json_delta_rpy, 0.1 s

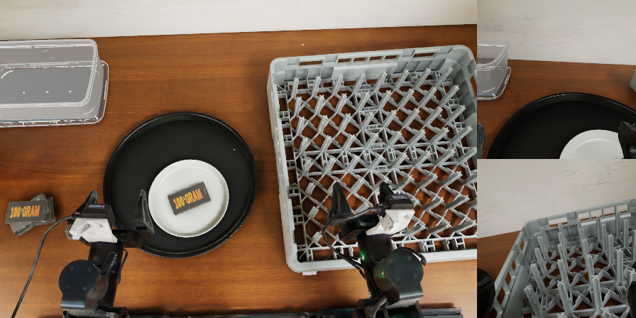R 242 -230 183, 99 7 -9, 5 -97 -24, 93. L 242 230 180, 99 -7 -10, -7 -99 9, 93. Camera 23 -7 900, 37 1 -93, -3 -100 -2

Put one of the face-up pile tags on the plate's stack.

{"left": {"position": {"x": 0.0, "y": 0.3, "z": -0.1}, "grip": 0.69}}
